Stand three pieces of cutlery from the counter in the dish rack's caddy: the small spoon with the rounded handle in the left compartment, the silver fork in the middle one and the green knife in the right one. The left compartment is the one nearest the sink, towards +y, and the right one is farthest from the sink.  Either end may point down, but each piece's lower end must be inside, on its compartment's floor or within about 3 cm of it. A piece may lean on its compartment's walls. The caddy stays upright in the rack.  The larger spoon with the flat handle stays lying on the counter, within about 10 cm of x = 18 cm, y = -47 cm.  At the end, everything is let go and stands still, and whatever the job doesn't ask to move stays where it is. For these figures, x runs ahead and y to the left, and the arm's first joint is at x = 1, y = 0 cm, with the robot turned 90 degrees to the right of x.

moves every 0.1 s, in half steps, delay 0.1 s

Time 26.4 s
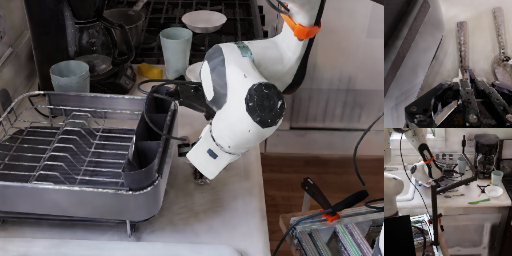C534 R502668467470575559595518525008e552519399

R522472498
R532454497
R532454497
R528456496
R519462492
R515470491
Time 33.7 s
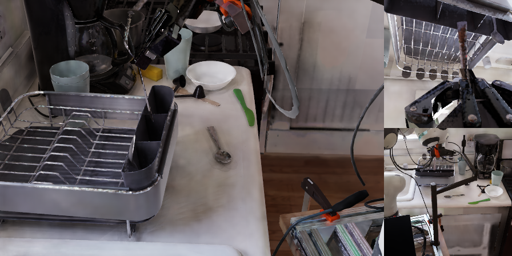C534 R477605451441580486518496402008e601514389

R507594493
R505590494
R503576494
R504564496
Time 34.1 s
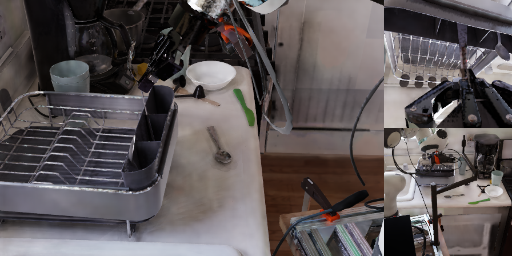C534 R478617451441579486518496402008e597514392

R504552496
R506544496
R506538496
R505528494
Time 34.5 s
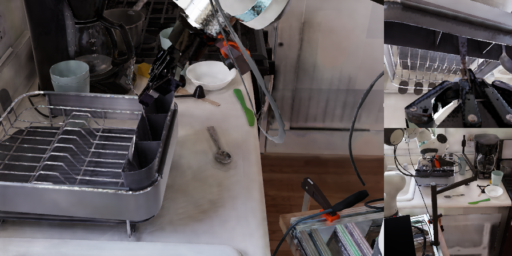C534 R478623451441580486518496402008e593513394

R505526494
R505526494
R505528494
R505532494
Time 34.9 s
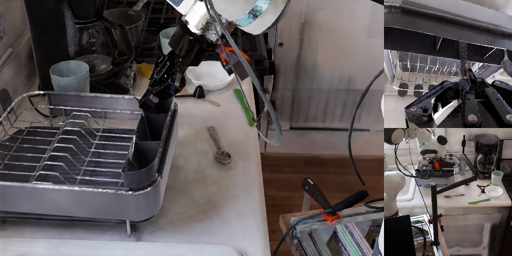C534 R478625451441579486518496402008e591513395

R505528494
R505522492
R505516492
R505512494
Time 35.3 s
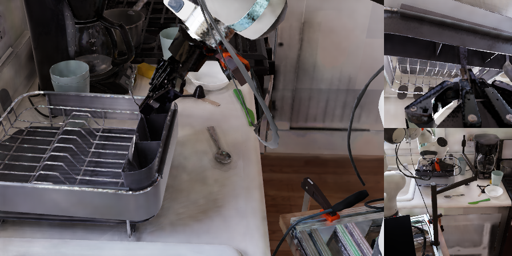C534 R478627451441580486518496402008e590513396

R505510494
R507510493
R505508494
R503506494
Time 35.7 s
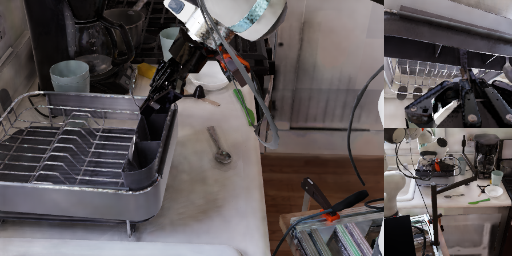C534 R478628451441580486518496402008e590513396

R502502496
hold
hold
hold
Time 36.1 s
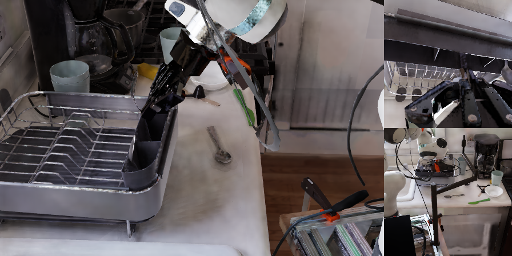C534 R478629450441580486519496402008e590513396

hold
hold
hold
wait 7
R502500500500500500529
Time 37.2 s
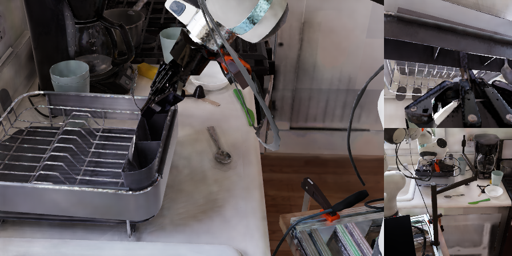C534 R478628450441580486519496402008e590513396

R502498500500500500529
R502496500500500500528
R504494502500500500518
R514478503500500500508
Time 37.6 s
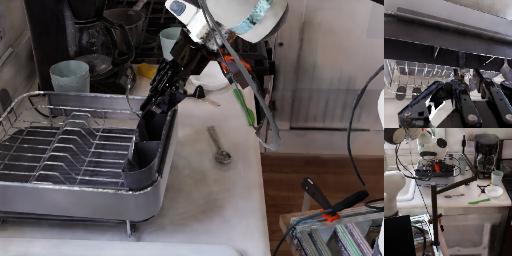C534 R478628450441579486519496402036e591513396

R525462506
R539456509499500484500
R549454506496498472500
R559474509496496458500
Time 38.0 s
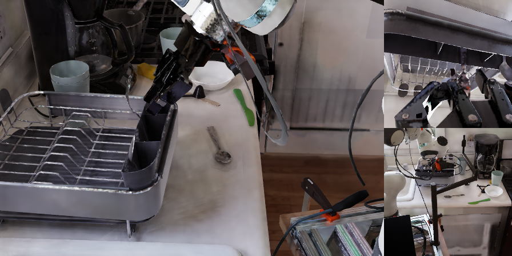C534 R482623451444581486520497402036e595513394

R564494519500492450500
R567520528501492444500
R569538538503492440500
R568554548503498436500
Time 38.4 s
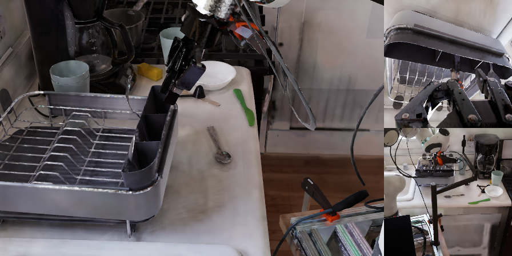C534 R491621453461591484526494404036e594513390

R565562557502502434500
R561564561498508432500
R558564565496512432500
R552562570494518432500
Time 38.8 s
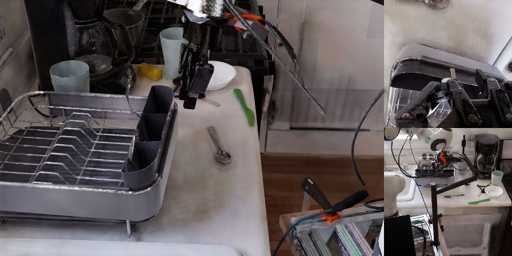C534 R499628459486598484524487404036e582512391

R548560570492524434500
R544556571491528437500
R542552571489532439500
R536548567485536443500
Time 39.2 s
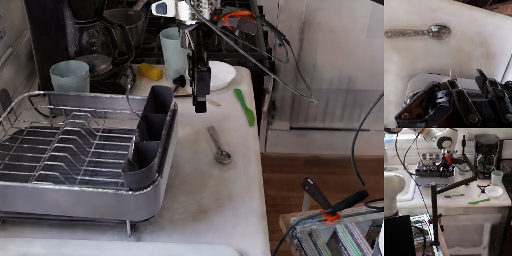C534 R506635467509598480510479403036e563515395

R529544564483538447500
R523542560482542451500
R519542559480544454500
R515540555478544456500
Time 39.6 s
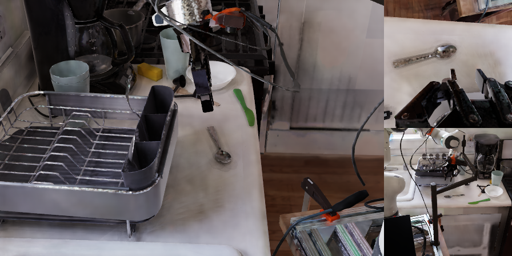C534 R510639474523592469488471405036e546523401

R512540551476546458500
R508540549475546460500
R506540546475546462500
R503534534479534470500
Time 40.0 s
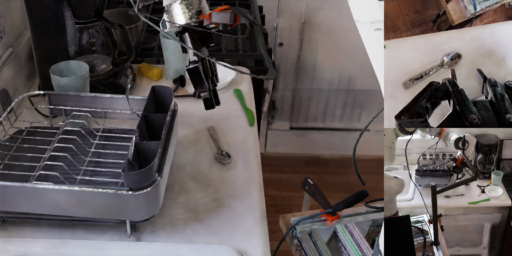C534 R512643481528585454465465413036e535534411

R501532530480532474500
R498526522482530477500
R498522520482530477500
R499520516484526481500
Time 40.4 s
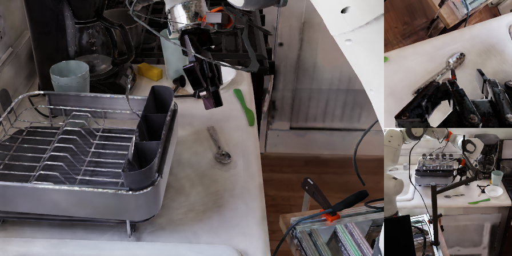C534 R513645485527579445452462421036e531543419

R501520516484526481500
R499520514484526481500
R499520514482528481500
R499520512485524483500
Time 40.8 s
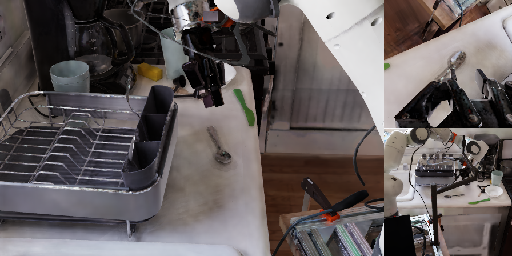C534 R513646487525575439443460428036e530549425

R501520508487518485500
R500518502489512487500
R498514496491510489500
R497512492493508489500
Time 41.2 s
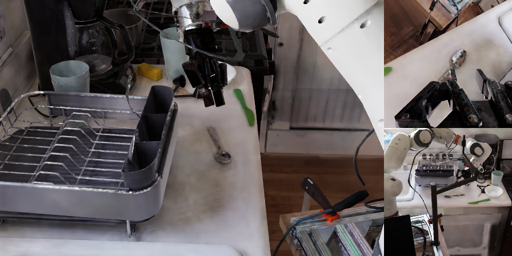C534 R513647489524573436439460432036e531554429

R497510492493508491500
R500510496493506493500
R502510500496504494500
R504506502
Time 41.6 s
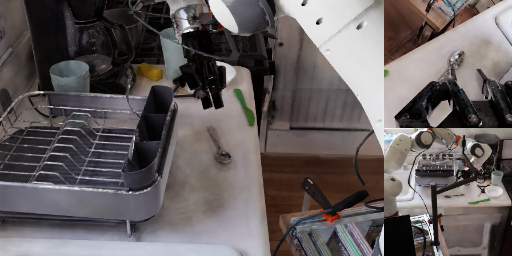C534 R513648488524570433435460435036e531556431

hold
hold
R498494498
R498496498
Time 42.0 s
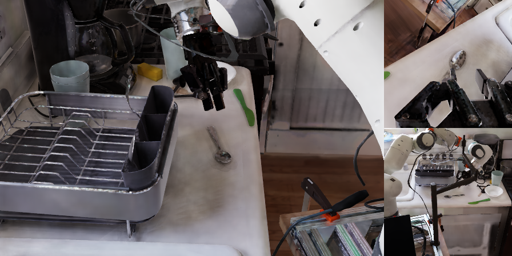C534 R513649489524570432435460435036e531557432

R500498496
R500498496
R502498496
R502498496
R502498496
R502498496
R502498496e477510484
R502498496e456528474
Re437548465
